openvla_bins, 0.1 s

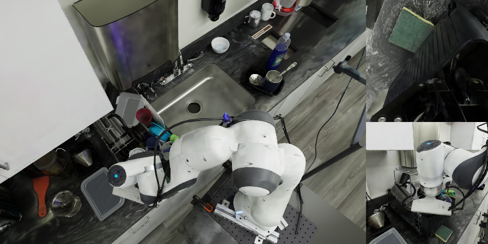R -175 222 1129, 11 14 98, -95 -27 15, 20. Camera 1251, -1 -45 -89

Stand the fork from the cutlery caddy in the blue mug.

127 127 127 128 128 128 61
